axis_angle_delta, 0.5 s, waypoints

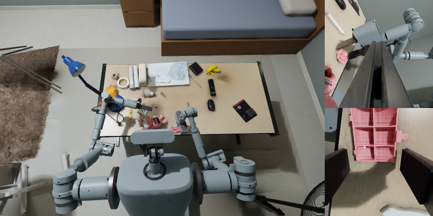R 392 -182 29, 1 0 -100, 96 28 1, 64. L 483 33 219, -27 -96 -9, -37 2 93, 0. Camera 23 -27 1402, 36 -2 -93, -5 -100 0

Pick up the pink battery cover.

right position: -0.2 0.2 -0.8; rotation: 0.80 0.10 0.59 0.5; gripper: 6.1
left position: 0.0 0.0 0.0; rotation: 0.13 0.98 0.12 0.2
